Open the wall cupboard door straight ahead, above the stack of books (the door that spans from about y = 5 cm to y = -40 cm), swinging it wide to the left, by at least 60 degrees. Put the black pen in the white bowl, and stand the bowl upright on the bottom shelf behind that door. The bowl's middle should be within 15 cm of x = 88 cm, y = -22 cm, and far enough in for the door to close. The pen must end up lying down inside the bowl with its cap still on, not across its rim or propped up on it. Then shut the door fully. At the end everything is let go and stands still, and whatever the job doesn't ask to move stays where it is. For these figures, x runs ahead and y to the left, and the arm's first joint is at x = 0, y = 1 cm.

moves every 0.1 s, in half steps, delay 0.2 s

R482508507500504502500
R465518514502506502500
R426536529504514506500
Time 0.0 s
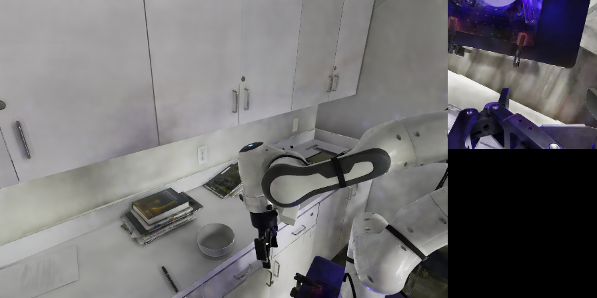C523 R533657389521597485462494408087e631564367

R395552543504520506500
R363566555506526506500
R342574563508530503500
R328580566508532503500
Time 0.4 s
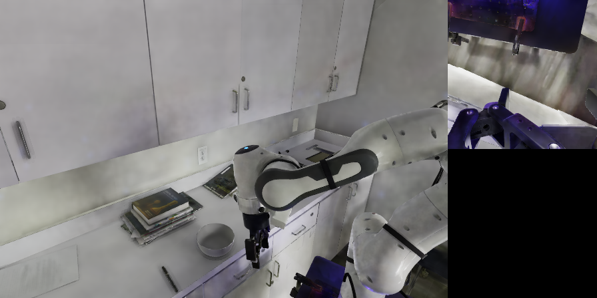C523 R524661393516598486457494410087e624561370

R322584568508534503500
R318586570510532501500
R318586570510532503500
R316586571510532503500
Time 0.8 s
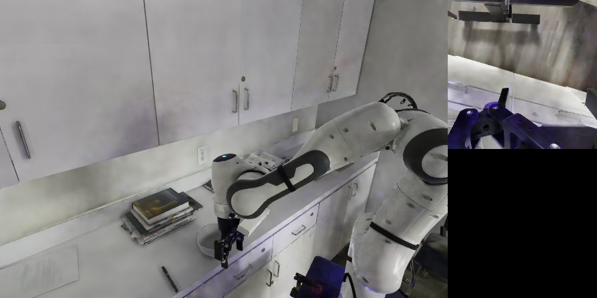C523 R499674403508599489443495418087e598558380

R316588569510534503500
R316588571510534503500
R316588571510534503500
R326584568510530503500
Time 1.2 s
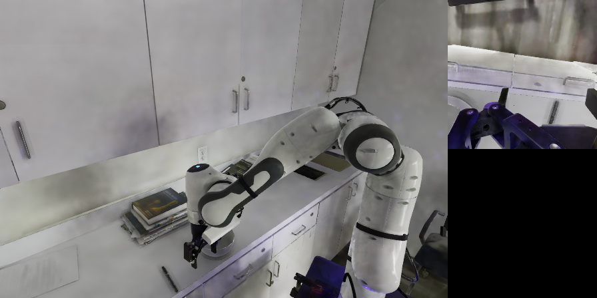C523 R478684412504600493433497426087e577561390

R338578565510528503500
R369564553510524503500
R397550541508518501500
R434530527508512499500
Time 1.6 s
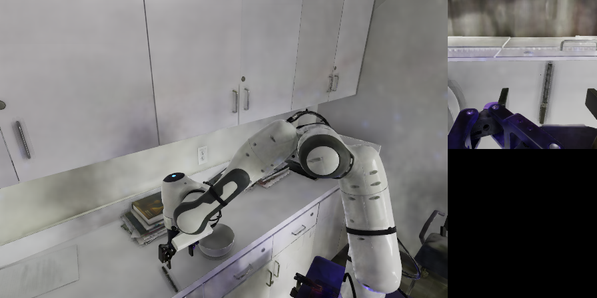C523 R455695421501600496423498436087e558571399

R459514517506508500500
R479504511506506500500
R491500511504504498500
R497500510504504498500
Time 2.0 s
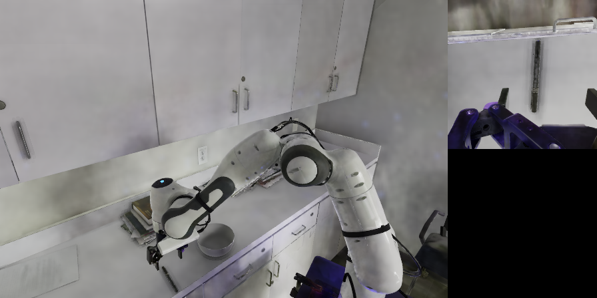C523 R446700424499600498420498440087e549578402

R499502510504504498500
R500502506
hold
hold
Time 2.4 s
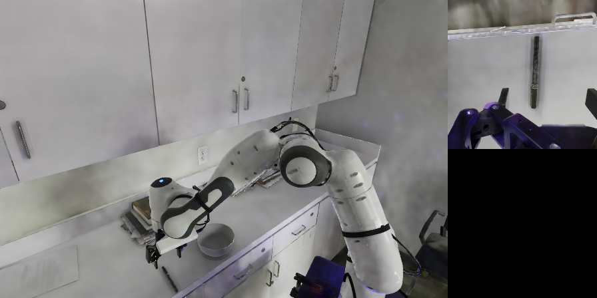C523 R445700425499600499419499441087e549578402

hold
hold
hold
hold
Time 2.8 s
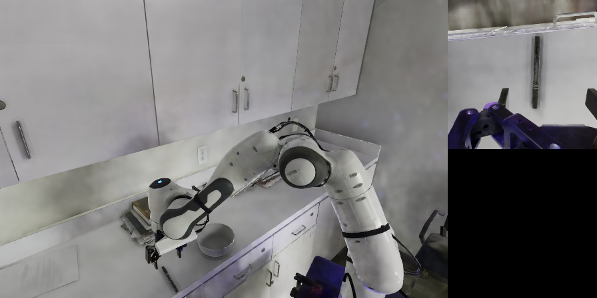C523 R445700425500600500419500442087e548579402

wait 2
R500518502500500500460
R500538504500500500460
R498562506500500500460
R495580508500500502460
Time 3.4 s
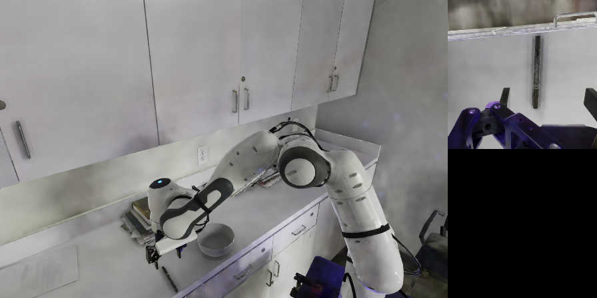C523 R445701425500600500419500442080e548579402

R490582507500500504464
R488578505500500504474
R488564503502500504483
R486554503502500504493
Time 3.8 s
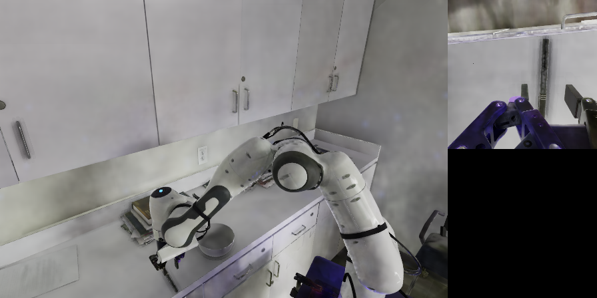C523 R446711426502600499419501442042e545583403

R486544503
R486540503
R488528503
R488516503
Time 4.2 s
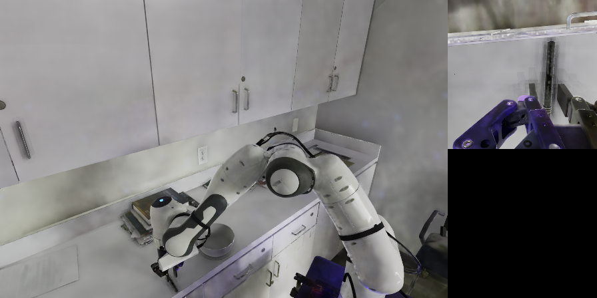C523 R446719426503600500419502442029e541587404

R490506503
R490500501
R490500501
R492500501
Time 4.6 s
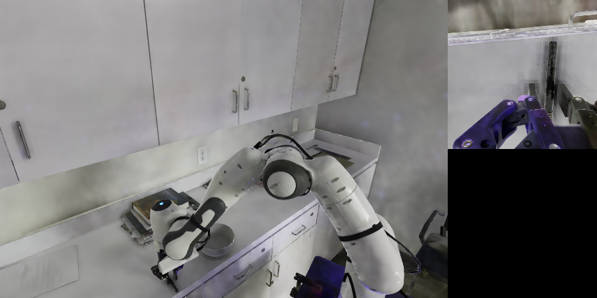C523 R446722426503600500419502442029e540589405

R494502500
hold
hold
hold
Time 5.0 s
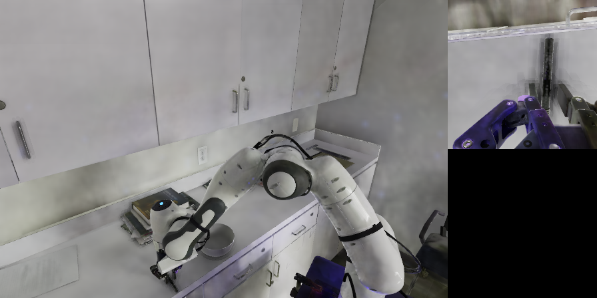C523 R444722426501600500419501442029e540589405

hold
hold
hold
hold
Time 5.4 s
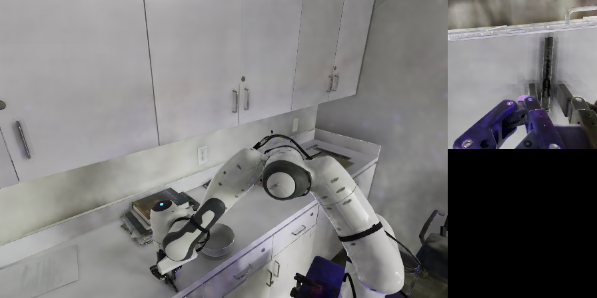C523 R444722426500600500419500442029e540589405

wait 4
R502496500500500500470
R502496500500500500470
R502496500500500500473
R502498500500500500483
R502498500500500500491
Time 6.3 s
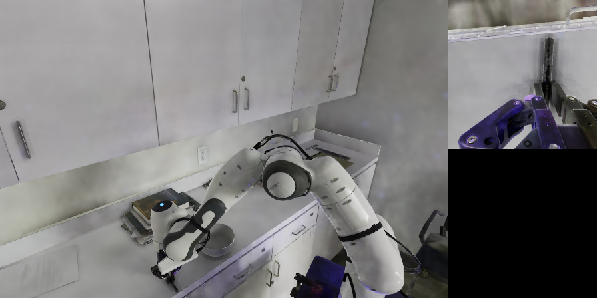C523 R444722426500600500419500442013e540589405

R502496500500500500491
R502496500500500500491
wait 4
R500480500
R500460500
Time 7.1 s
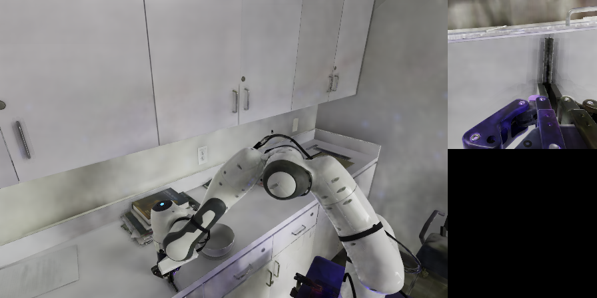C523 R445722426500600500419500442009e540589404

R502416500
R504380500
R521348509
R535330516
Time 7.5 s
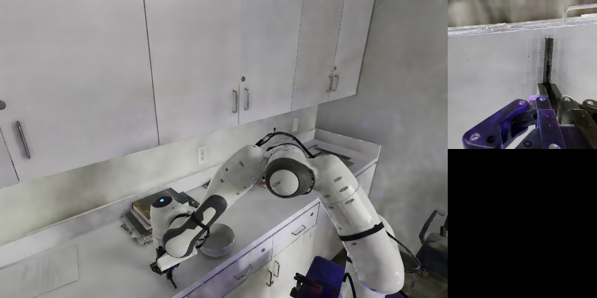C523 R443716427499600501419500442009e542586404

R575376549494498496491
R610432581492498497491
R638486607492496497491
R650518620492496497491
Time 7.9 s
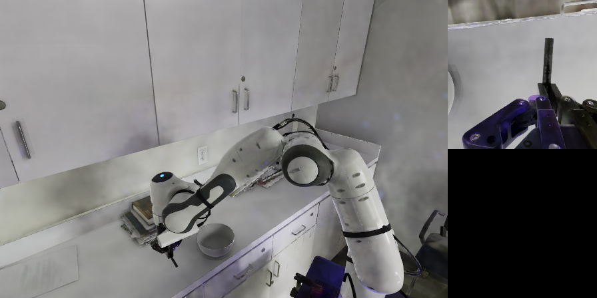C523 R447694432499600504418501443009e552576402

R644526619492494501491
R636522615492494503491
R621514602494494504491
R606510591494494504491
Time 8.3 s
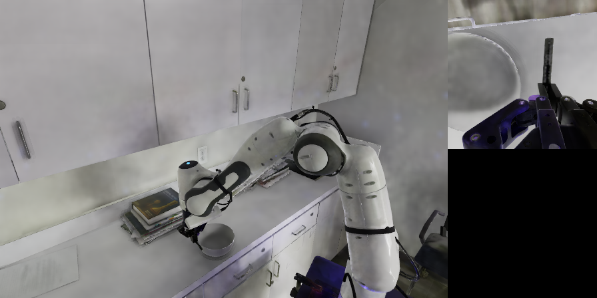C523 R469695453502600502417503444009e561571405

R579504565494494506491
R553502547496492506491
R523500520496492506491
R502498504496494504491
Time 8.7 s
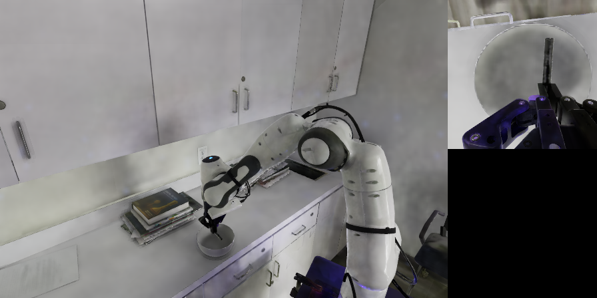C523 R488698469502600502417503444009e567568408

R492496495496494504491
R488496495496494504491
R488496495496494504491
R488496495496494504491
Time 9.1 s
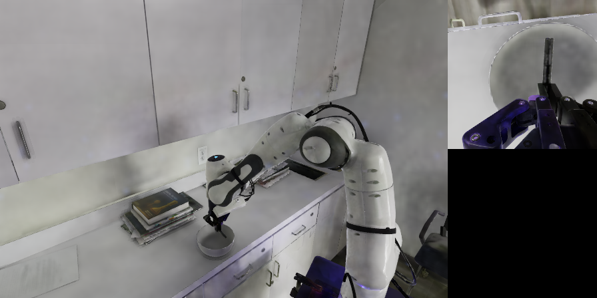C523 R490698470502600502417503444009e569568408

R488498495496494504491
R490498497
R492498499
R494500500
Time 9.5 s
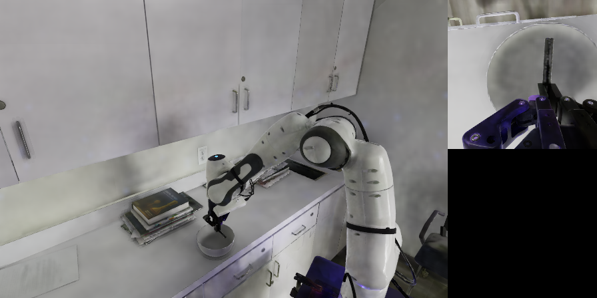C523 R490697470501600501418501442009e569568408

R496500502
hold
R498500504
hold
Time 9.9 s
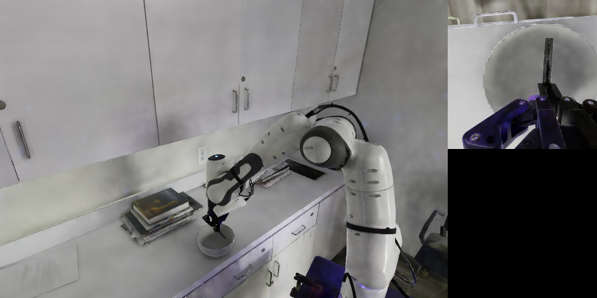C523 R489697469500600500419500441009e569568408

hold
hold
hold
hold
hold
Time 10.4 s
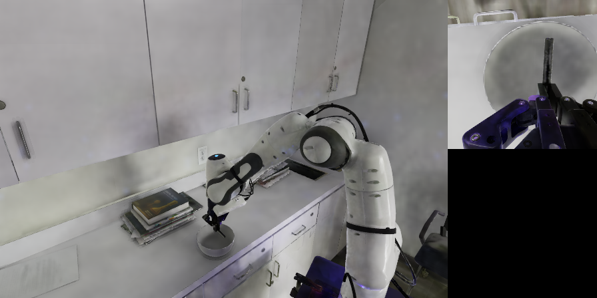C523 R489697470500600500419500441009e569568408

hold
R500522500
R498540500
R498564500
R496580500
R496584500
R496580502
